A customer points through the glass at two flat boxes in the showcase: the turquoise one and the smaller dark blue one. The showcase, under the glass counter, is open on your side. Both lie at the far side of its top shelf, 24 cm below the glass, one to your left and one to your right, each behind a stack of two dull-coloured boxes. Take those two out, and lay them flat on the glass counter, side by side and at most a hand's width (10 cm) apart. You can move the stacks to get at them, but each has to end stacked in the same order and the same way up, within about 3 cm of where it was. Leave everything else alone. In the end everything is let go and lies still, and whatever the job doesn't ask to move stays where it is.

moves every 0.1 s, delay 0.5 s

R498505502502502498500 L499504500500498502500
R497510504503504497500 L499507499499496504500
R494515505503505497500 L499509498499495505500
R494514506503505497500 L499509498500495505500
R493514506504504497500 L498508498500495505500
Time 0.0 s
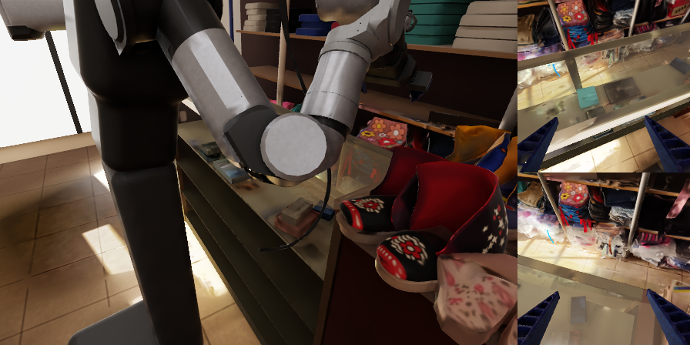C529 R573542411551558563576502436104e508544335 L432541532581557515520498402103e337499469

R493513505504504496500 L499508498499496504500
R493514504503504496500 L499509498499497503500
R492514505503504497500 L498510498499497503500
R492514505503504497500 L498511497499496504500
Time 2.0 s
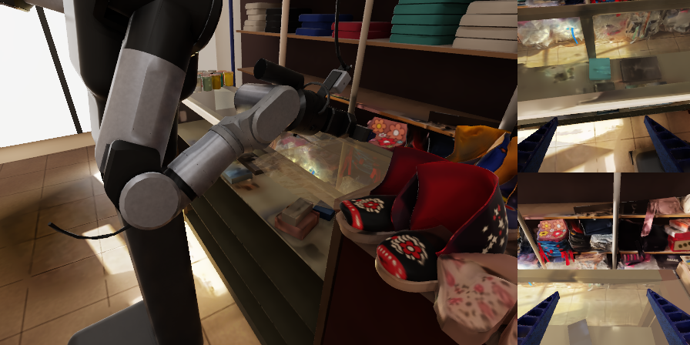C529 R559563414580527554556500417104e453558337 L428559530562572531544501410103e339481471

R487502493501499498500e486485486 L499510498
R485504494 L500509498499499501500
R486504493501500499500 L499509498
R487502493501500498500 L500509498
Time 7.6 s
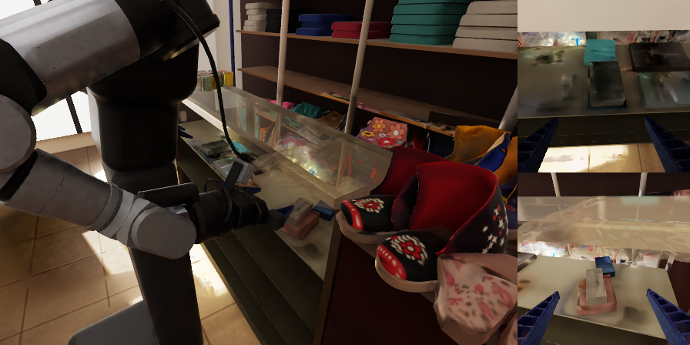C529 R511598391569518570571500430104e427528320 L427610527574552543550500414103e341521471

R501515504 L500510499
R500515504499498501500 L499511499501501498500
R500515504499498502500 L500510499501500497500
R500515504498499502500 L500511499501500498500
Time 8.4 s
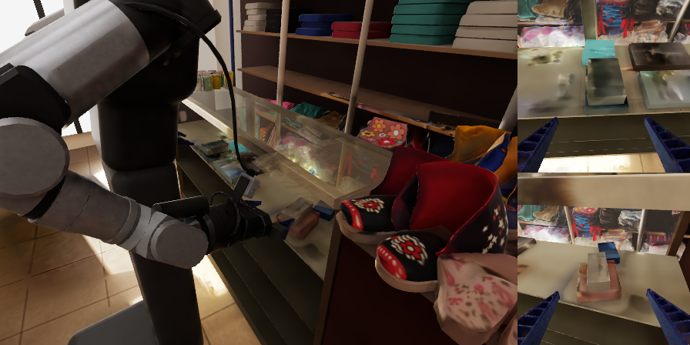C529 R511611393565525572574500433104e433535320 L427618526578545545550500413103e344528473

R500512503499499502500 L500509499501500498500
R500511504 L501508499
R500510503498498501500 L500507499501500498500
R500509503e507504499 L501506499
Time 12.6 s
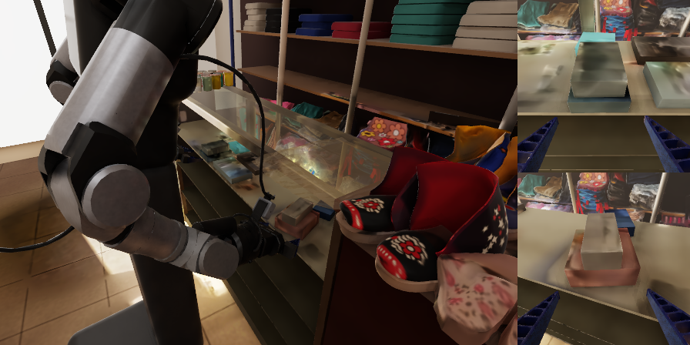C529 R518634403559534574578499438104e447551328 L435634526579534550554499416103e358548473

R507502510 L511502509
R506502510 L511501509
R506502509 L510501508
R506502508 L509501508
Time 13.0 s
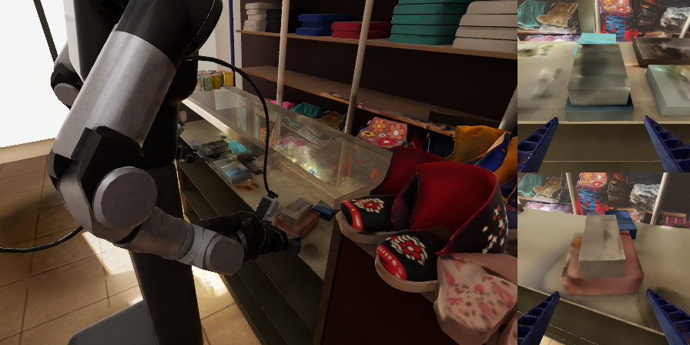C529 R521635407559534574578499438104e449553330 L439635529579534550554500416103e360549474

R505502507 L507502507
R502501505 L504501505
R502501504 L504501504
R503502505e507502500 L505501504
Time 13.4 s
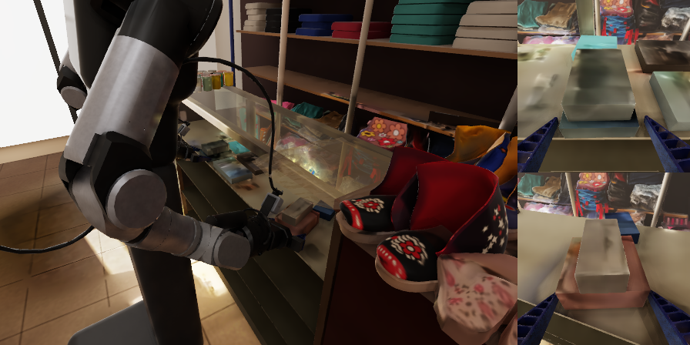C529 R524636411559534574578499438104e451555332 L444636532579534550553500416103e363551476

R504501505e508502500 L506501505
R503501505 L505501505
R503501504 L504501504
R503501504 L504501504
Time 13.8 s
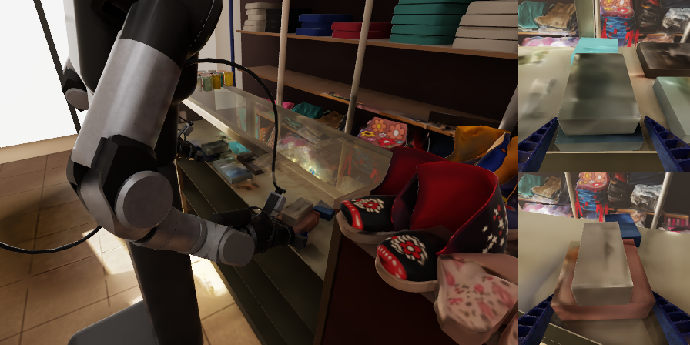C529 R525636412559534574578499438104e453556333 L446636534579534550554500416103e365552477

R502502503 L503501504
R502501503 L503500503
R502501503 L502501502
R502501503 L503500503
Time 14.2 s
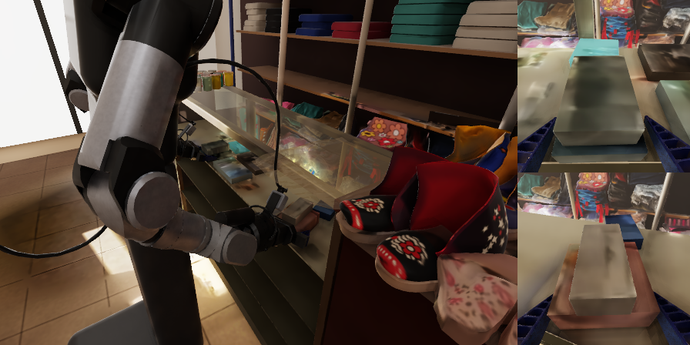C529 R526636414559534574578499438104e454557333 L448636535579534550553500416103e367553477

R502501502 L503500503
L502501502
R500500501501500501460 L500501502500499500460
R500500501501500501460 L499500501500499500460
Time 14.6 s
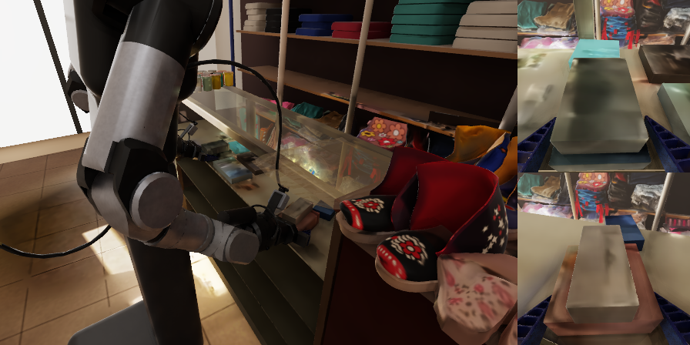C529 R527637415559534574578499438104e455557334 L449637536579534550554500416103e368553478

R500500500500500500460 L499500501500499500460
R500501500500500500460 L499500501500499500460
R500500500500500500460 L499500501500500501460
L499500500500500501460
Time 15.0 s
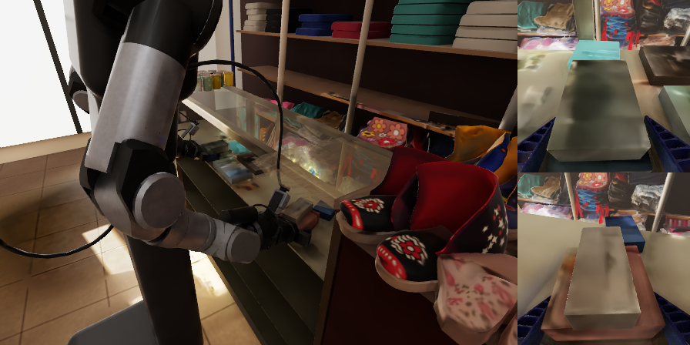C529 R528637416558534574579500438096e456558334 L450637537579534550554500416091e368554478

R500495500 L499495500
R500490499 L499490500
R500491500 L501491501
R501495501 L501495502
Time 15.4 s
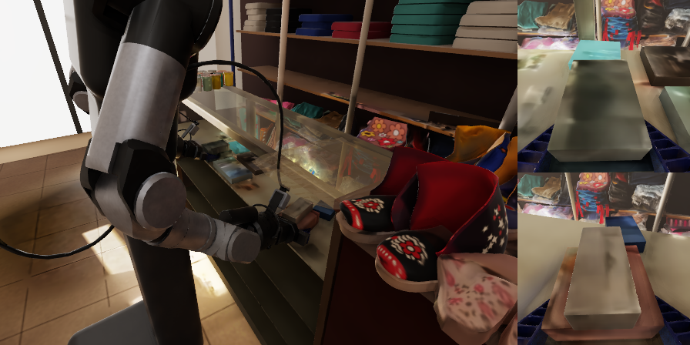C529 R528637416558534574579500438096e456557334 L450637537579534551554500416086e368554478

R501498501 L501498501
R501498501 L501498501
R501498501 L501498501
L501498501
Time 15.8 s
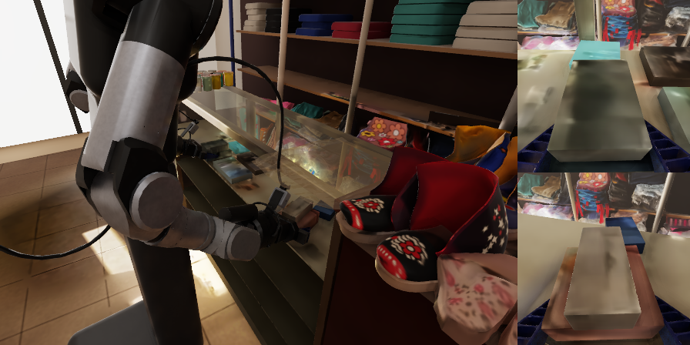C529 R528635416558534574579500438096e455557333 L450635537579535551554500416086e366553477

hold
hold
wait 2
R498500503 L497500506500499500490
R496500506500499500490 L494500511500497499490
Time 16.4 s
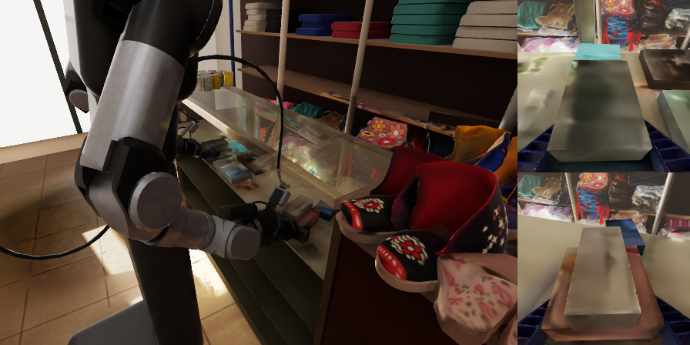C529 R528635416558534574579500438096e455557333 L450634537579535551554500416086e366553477

R494500508 L493499515501497499490
R492501509500498500490 L494499514501497500490
R492500509 L494500514500497500490
R493501509500498500490 L494500514500497500490
R493501509 L494499514500497500490
R493501509500498501490 L495499513500497499490
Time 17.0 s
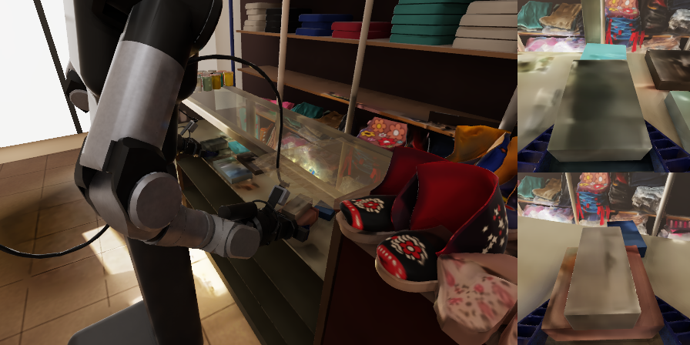C529 R527634418558534574579500438096e455557334 L448634540577534553557500418086e366552478

R493501509 L494500513500497499490
R494500509500497500490 L494500514501497500490
R493500510 L494499515501496500490
R494500510 L494499514500496500490
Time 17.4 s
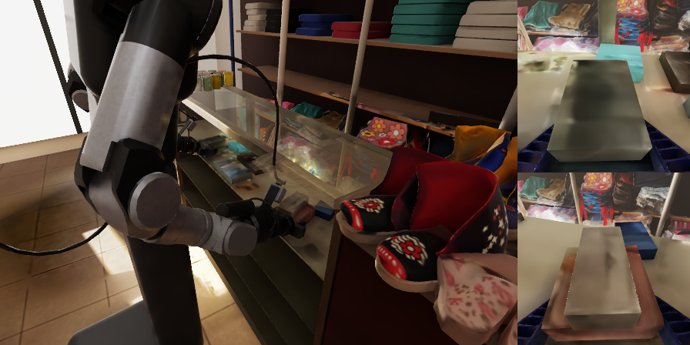C529 R525634421557533575580500440096e454557335 L445634546575534557560500420086e367553479

R493501510499498500490 L494500513500496500490
R494500510 L494500513500496500490
R494500510500497500490 L495500513500496499490
R494500510e505501501 L495500512500496499490
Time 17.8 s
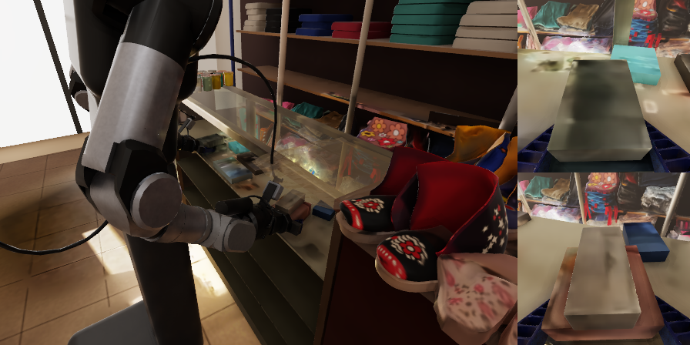C529 R523634424555533577581500442096e454558335 L443634551572534560564501423086e368553480

R494500509500497500490 L494500513500496500490
R494501510 L494500513500496500490
R495501510500498500490 L494500514500496500490
R495501510500498500490 L495500513500495499490
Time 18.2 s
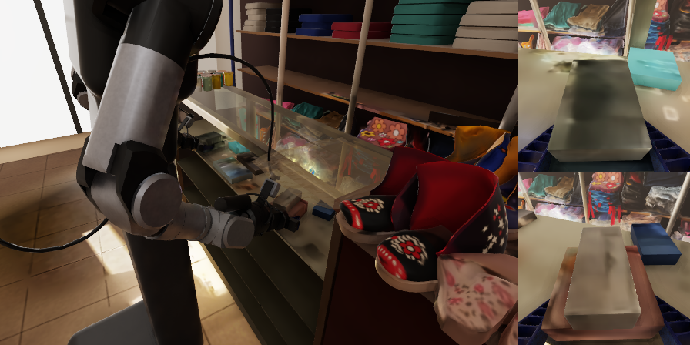C529 R520634428553534578583500444096e454558336 L439634557568534565568500427086e369553481

R494501510499497500490 L495500513500495499490
R494501510 L494501513500495500490
R495499511500497500490 L494500514500496500490
R495500510 L495500512500496500490
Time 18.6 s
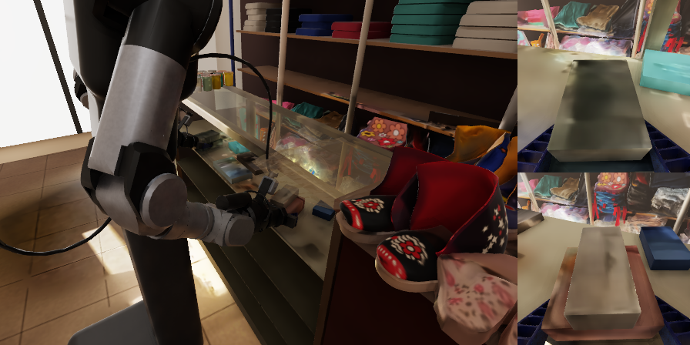C529 R519634431551533579584500446096e455559337 L437634562565534568572501431086e370554481

R497501506 L497500508
R496502505 L498500507500497499490
R496501506500498500490 L497500507499497499490
R496501507 L497500508500497499490
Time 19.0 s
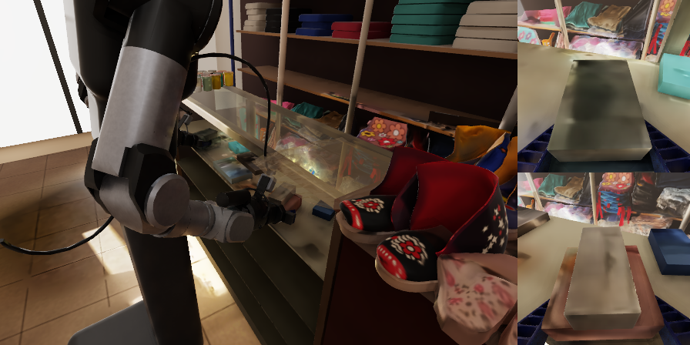C529 R517634435549534581586500448096e456560338 L434634568560534572577501436086e372555482

R496501506 L497500508500497500490
R496501506500498500490 L497500508
R496501506 L498499506500498499490
R497501505 L498499506
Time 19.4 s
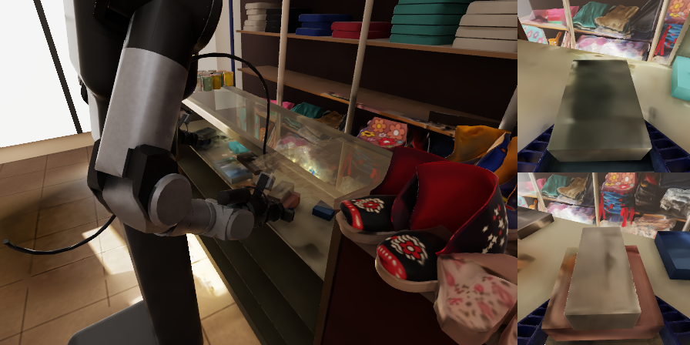C529 R516634437548534581586500449096e456560339 L433634571558534575579500439086e373555483

R497501503 L500500504
R497502503 L500501503500499500490
R497502503 L500500503
R497502504 L499501504500498500490
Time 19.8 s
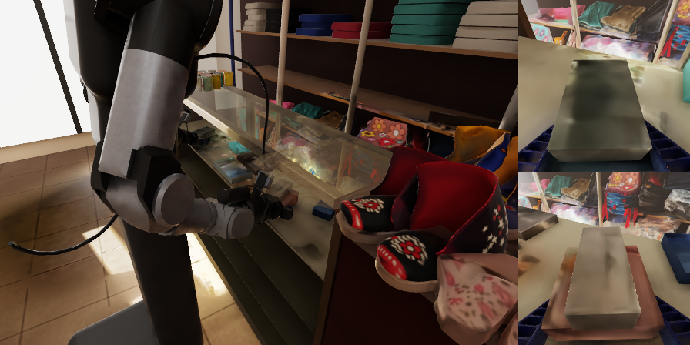C529 R516634439546533582587500451096e457561340 L431634574555534577581500442086e375555483

R498502504499498500490 L499501504
R498502504e505501500 L499501503
R498501503 L499501503
R497502502 L500501503500499500490
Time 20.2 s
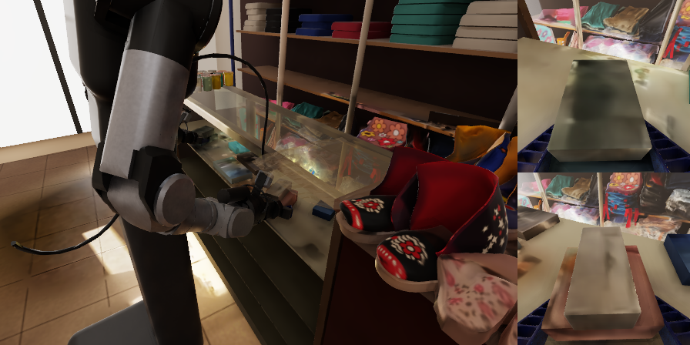C529 R515634440546534582587500451096e457561341 L430634575554533577582500443086e375556484

R497502501 L501500502
R498502502 L501501501
R498502503 L500502502
R497502503 L500502502
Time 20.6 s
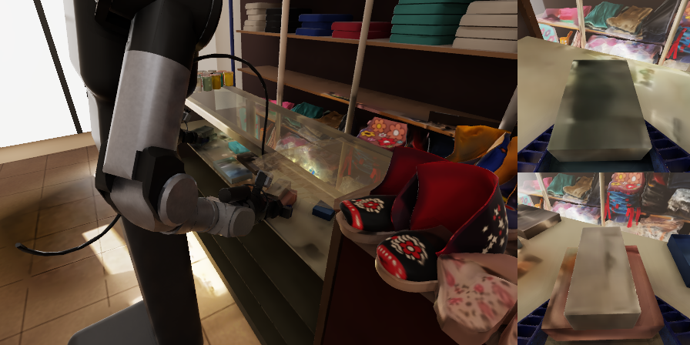C529 R515635441545534583588500452096e458561341 L429635577553534578583500444086e376556484

R497501503 L500502502
R498502502 L501502502
R498502502 L501502502
R497502503 L500502502
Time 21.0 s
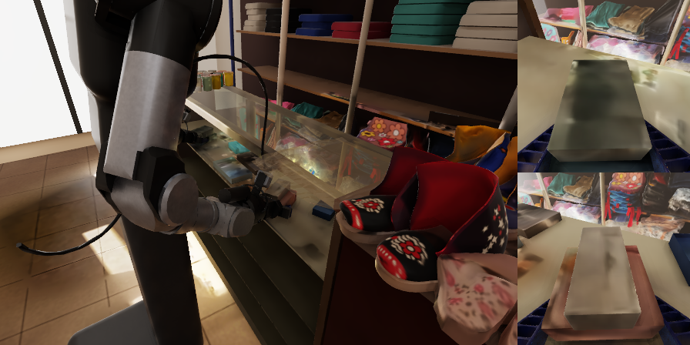C529 R515636441545534582588500452096e458561342 L429635578552534579583500445086e377556485

R497501503 L500502502
R498501502
R499501501
R498501501
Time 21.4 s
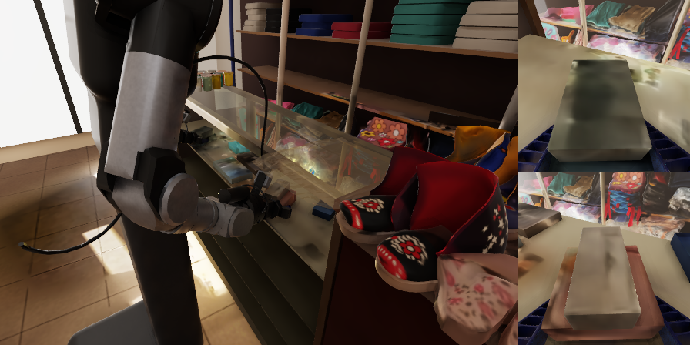C529 R514636442545534582588500452096e458562342 L429636578552534579583500445086e378556486

R498500501
R498500501
hold
hold
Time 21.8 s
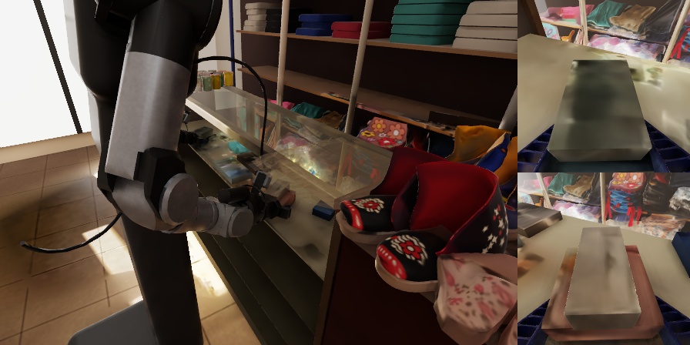C529 R514636442545534582588500452096e458562343 L428636579552534579583500445086e379556487

hold
hold
R500501500500500500514 L500500500500500500518
R500500500500500500508 L500500500500500500518
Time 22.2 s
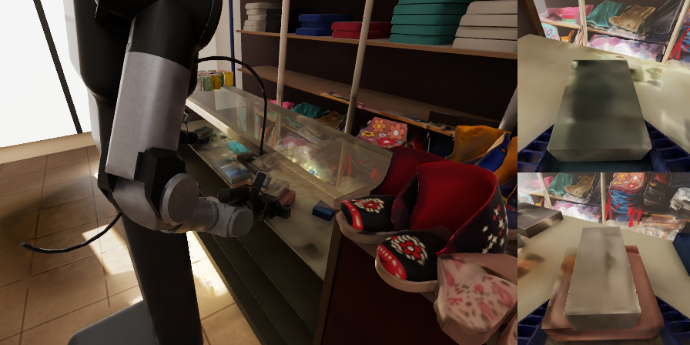C529 R514636442545534583588500452096e458562343 L429636579552534578583500445086e380556487

R500500500501500500507 L500500500500500500516
hold
R500502499
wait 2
R498500495 L497500494
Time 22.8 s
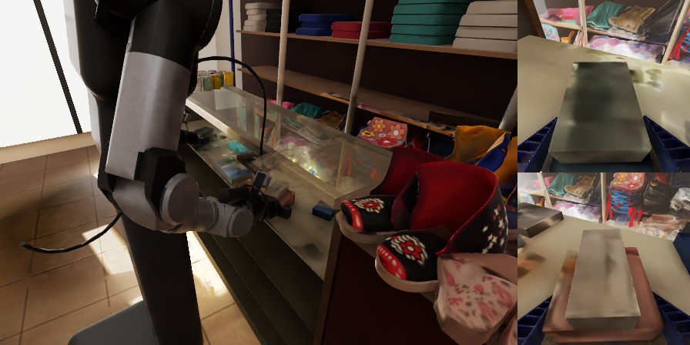C529 R514636442545533583588500452103e458562343 L429636579552533579583500445102e380556487

R495499491 L493499489
R493499488 L491499487
R493498488 L491498487
R493498488 L492498487
R493498488 L491498487
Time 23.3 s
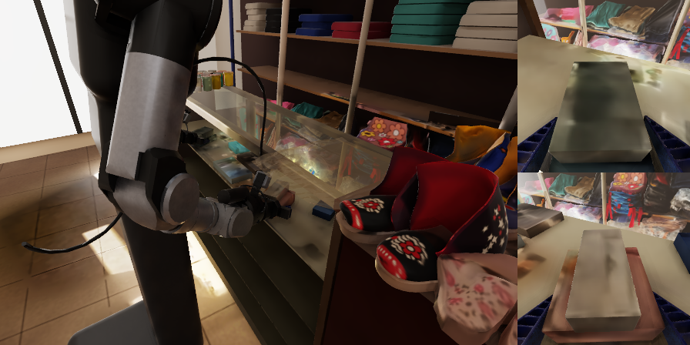C529 R514636442545533583588500453103e458562342 L429636579552533578583500444102e378556486

R493498488 L491498487
R494498489 L491498488
R494498489 L492498488
R495498488 L492498487
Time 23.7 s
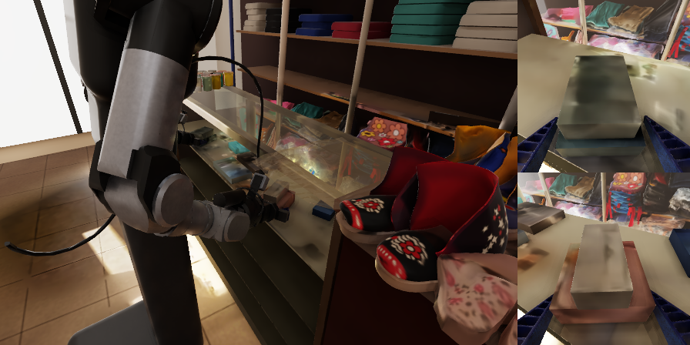C529 R511636437545534583588500452103e456560339 L425635573552533578583500444102e374555482

R495499488 L492499487
R498499488 L496498487500502500500
R502499488500501500500 L501497486500503500500
R507499489 L506499487500505500500
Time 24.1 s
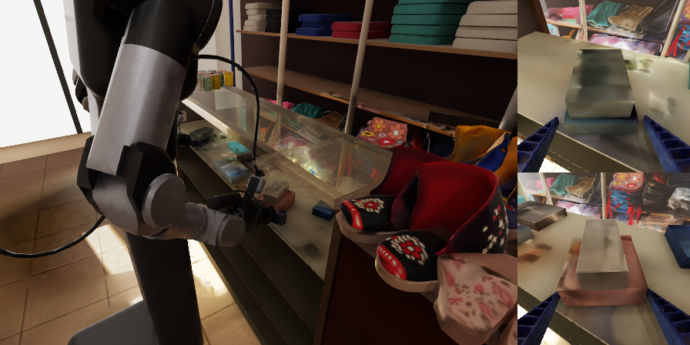C529 R509635433545533583588500452103e454558336 L422634569552533578583500444102e369554478

R510499491501502500500 L509500488500506500500
R512499492 L510500489501507500500
R512500492500502499500 L511500489501506500500
R513499492 L511501489500506500500
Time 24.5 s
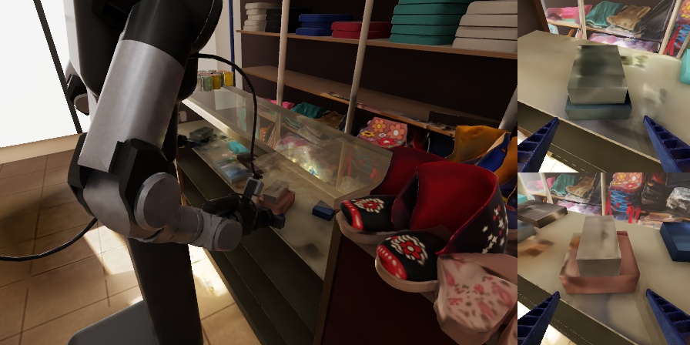C529 R508634428545534583588500452103e454556333 L420633563554533577582500443102e366553475

R512499492501502499500 L512499490500506499500
R513499492 L511499491501506499500
R512500492500502500500 L511500490501507500500
R513500492 L511500490501507500500
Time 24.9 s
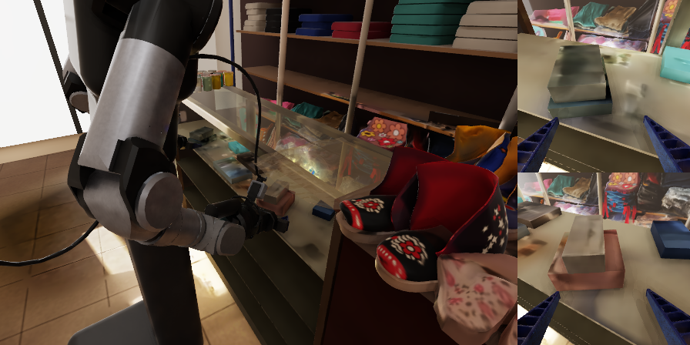C529 R512634425547533582587500450103e456556331 L425634558561533572576500435102e365552476

R512500492501502499500 L511499490501506500500
R513499492 L511500490500506500500
R512500492 L512499490500506499500
R513499492500502500500 L512499491501506499500
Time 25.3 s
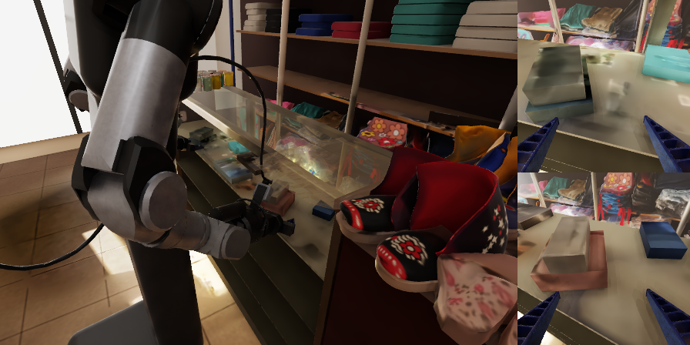C529 R516634422548532581586500449103e457556331 L429633554567532567571500429102e365551477

R513500492 L512500490501506500500
R512499492501502499500 L511500490500506500500
R513499492 L512499490500507499500
R512500492500502500500 L512499490501507499500
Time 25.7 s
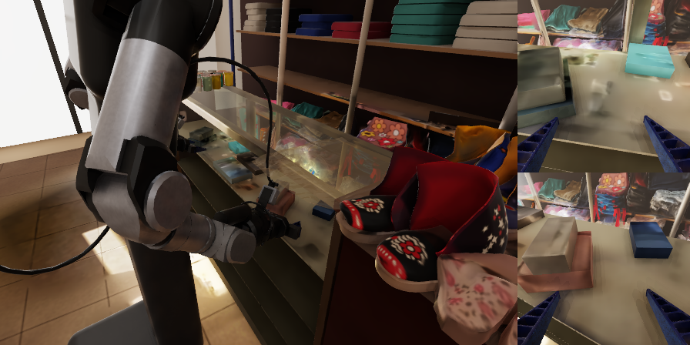C529 R520634419550531581585500448103e459556330 L433633550573531561564500423102e365551479

R513499492 L511500491501506500500
R512499493501502499500 L512500493500505500500
R513499493 L514499495500505499500
R512500493e509500499 L515499495500505499500
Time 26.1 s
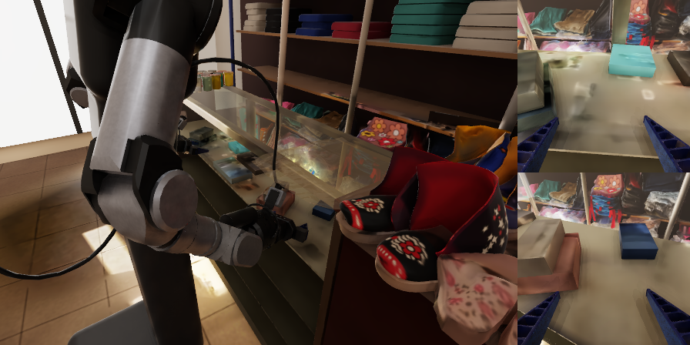C529 R525634416552531580584500446103e461555329 L438633546578530554557500418102e366551481

R514499495500502500500 L514500498500504500500
R512500497 L514500500501503500500
R513500498 L513500501
R510499498501501499500 L509500500500502500500
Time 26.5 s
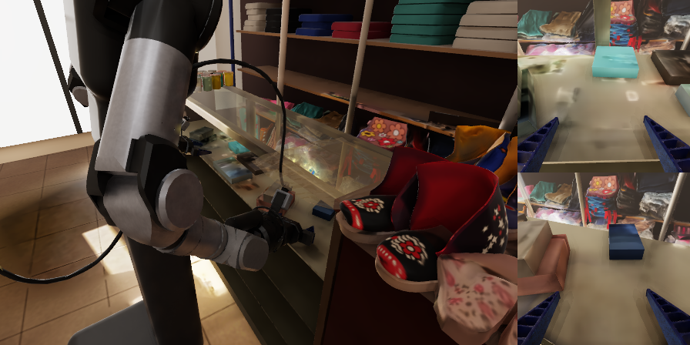C529 R530634413554530579583500444103e464555329 L444633543583529548550500413102e368551484

R508499500 L508500501
R508500502 L508500504
R509499503 L509500504
R508500502 L509500503
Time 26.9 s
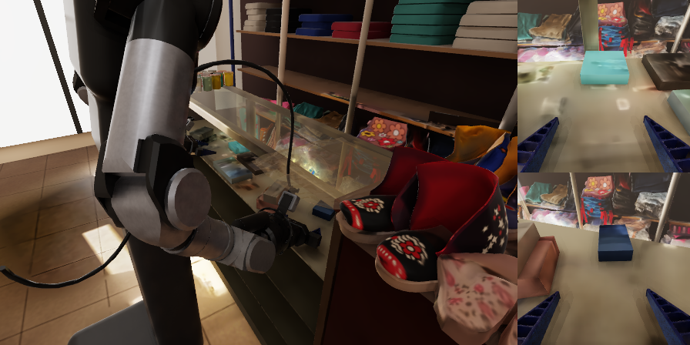C529 R534634412555530578582500443103e466556329 L448633543585529545547501412102e370551486

R507500501 L508500502
R506500502 L507500502
R505500503 L506501503
R505500503 L505501503
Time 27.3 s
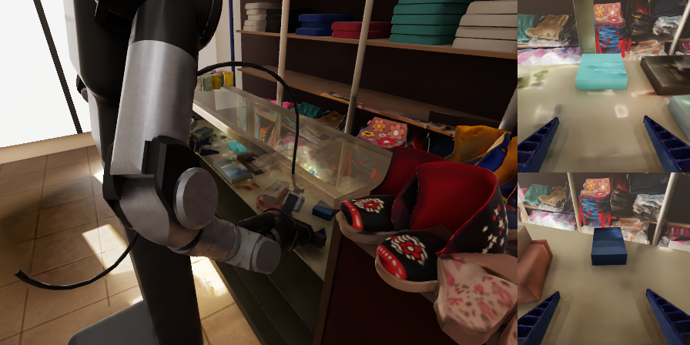C529 R537634413555529578582500442103e468556330 L452633544585529544546500411102e372552487

R504500503 L505500502
R503500503 L505500501
R502500503 L505500501
R502500502 L504500501
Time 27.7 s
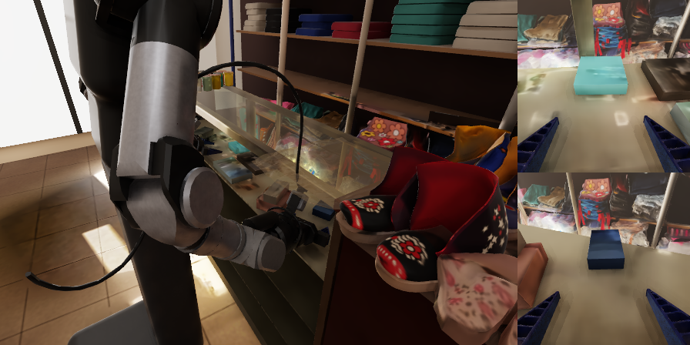C529 R539634414555529578582500442103e470557331 L455633545585529544546500411102e373553488

R502500502500501500500 L503501501
R502500502 L504501500
R503499502 L504501500
R504499502 L504500501
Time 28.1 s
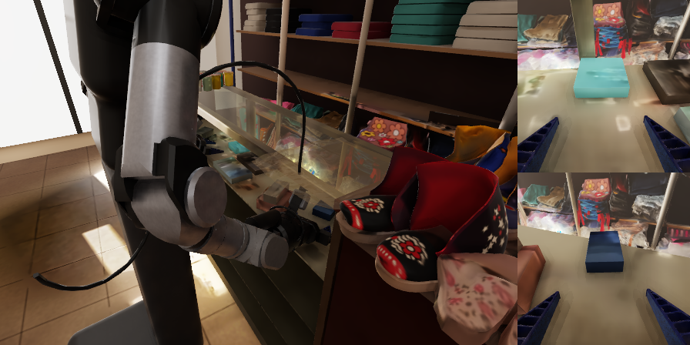C529 R540634415555529578582500442103e470557331 L456633546585529544545500411102e374553488

R504499502 L503500501
R503500502 L503500501
R503500502 L503501501
R503500502 L504501501
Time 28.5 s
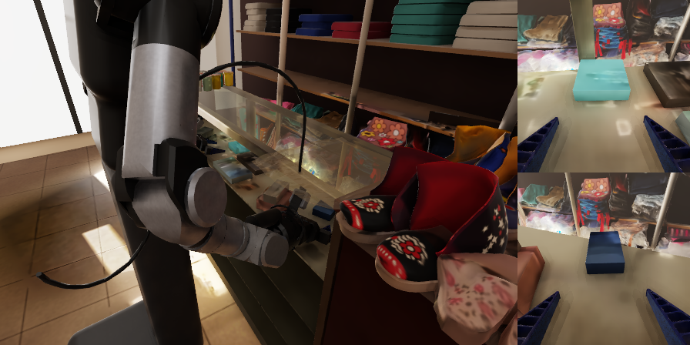C529 R541634416556529578581500442103e470558332 L457633546585529544546500411102e375553489

R503500501 L504501500
R503500501 L503500500
hold
hold
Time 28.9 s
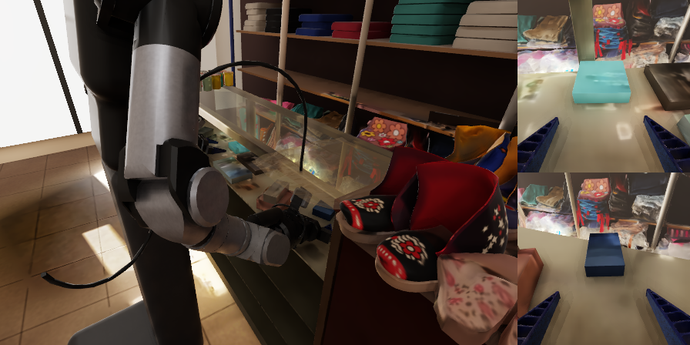C529 R542634417556529578581500442103e471558333 L458633547585529544546500411102e376553489

hold
hold
R504500504500501500484 L506501503
R508501508500501500484 L511503505
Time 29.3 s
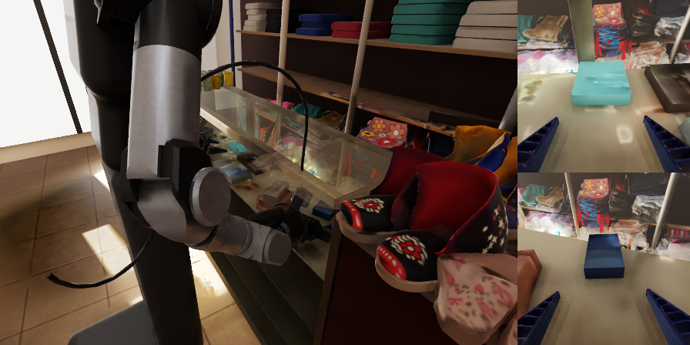C529 R542634418556529578581500442103e471558333 L459633547585529544546500411102e377554489

R510501511501500499490 L513504506
R510502511 L512505506499501501500
R506502509 L509503505
R506502509 L509502506
R507503510 L510503506
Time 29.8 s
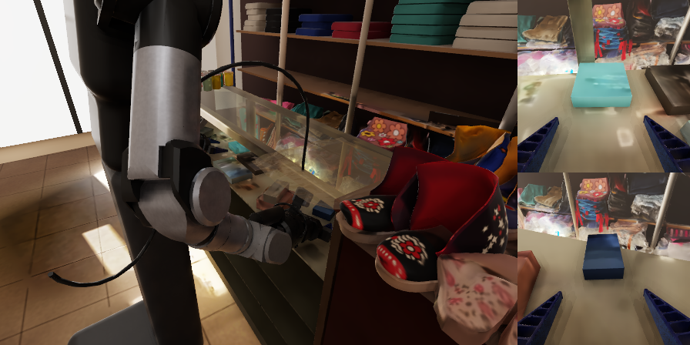C529 R544634419556529577581500441089e472559335 L461633548585529544546500411102e379554490

R508502513 L513503506
R507503512 L512503505
R506503511 L510502505
R505502510 L509502504
